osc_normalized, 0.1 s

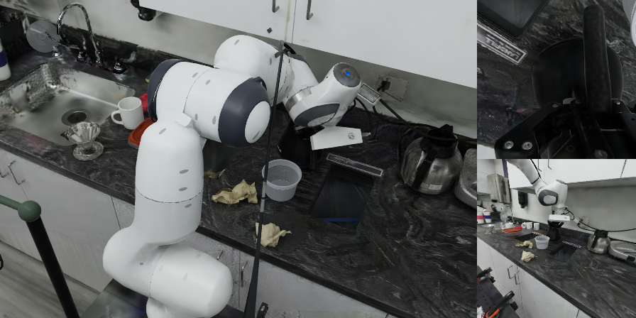R 646 -60 134, 31 27 -91, -64 77 1, 20. Camera -344 -322 986, 65 33 -68, 46 -89 0

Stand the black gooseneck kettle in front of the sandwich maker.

[0.002, -0.002, 0.007, 0.000, 0.000, 0.000, 0.99]
